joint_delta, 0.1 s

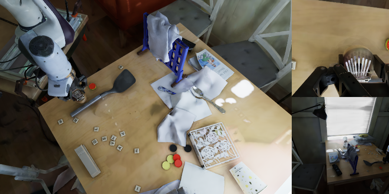R joints -62 12 21 -152 -13 160 0, 322 -250 51, -3 3 -100, 48 88 1, 52. Camera 738 -534 820, -14 43 -89, 95 30 0

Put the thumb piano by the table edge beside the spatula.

R506485453436466576557460
